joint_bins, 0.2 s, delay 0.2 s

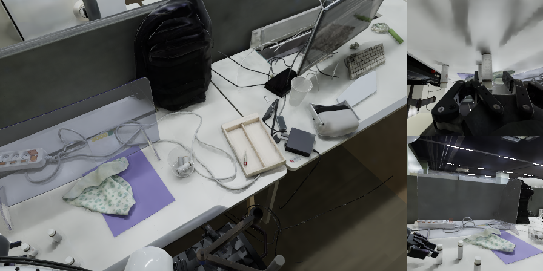R joints 56 54 -6 -85 -31 94 150, 443 308 57, 8 -82 -57, 100 10 -1, 54. Camera -114 -67 1078, 51 -32 -80, -53 -85 0

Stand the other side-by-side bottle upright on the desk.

121 100 124 96 127 145 124 156
